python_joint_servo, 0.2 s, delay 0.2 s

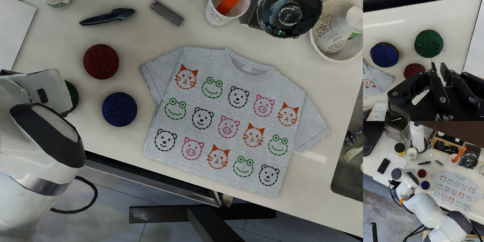R joints 62 34 -19 -104 -8 142 79, 509 450 273, 24 -10 -97, 46 89 2, 17. Camera 439 300 1010, 1 -15 -99, 1 -99 15
arm.servo_j([1.076, 0.594, -0.324, -1.808, -0.131, 2.476, 1.372])
arm.gripper.move(0.017)

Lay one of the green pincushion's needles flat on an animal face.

arm.servo_j([1.093, 0.594, -0.343, -1.821, -0.149, 2.473, 1.385])
